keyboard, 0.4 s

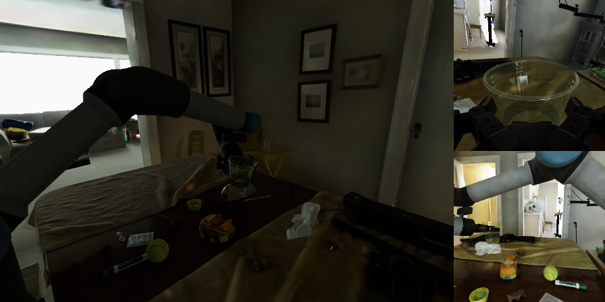R 43 269 697, 20 26 -95, -96 -13 -24, 85. Camera 477, 0 26 96, 100 2 0

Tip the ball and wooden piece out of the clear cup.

> a3 r9 w51 k1 q12 l6
